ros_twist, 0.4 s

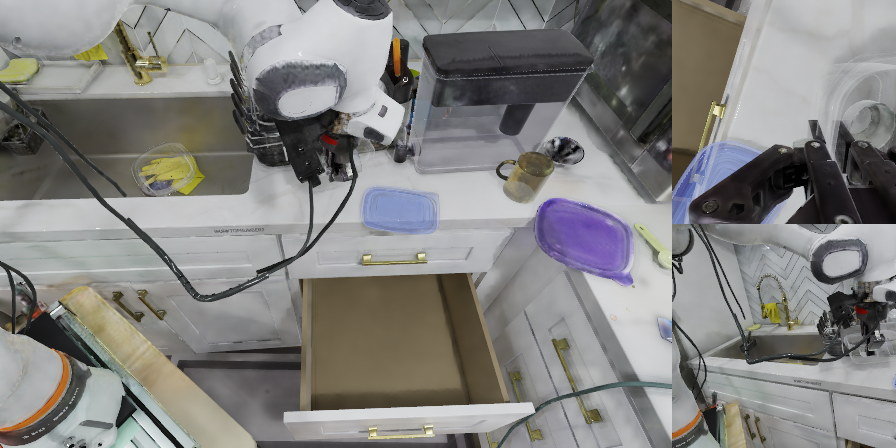R 559 -152 89, 12 21 -97, 50 83 24, 13. Camera 163 -448 569, 49 36 -79, 59 -81 0

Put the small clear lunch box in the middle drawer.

twist: {linear: {x: -0.037, y: -0.061, z: 0.005}, angular: {x: 0.00, y: 0.00, z: -0.11}}
gripper: {position: 0.000}
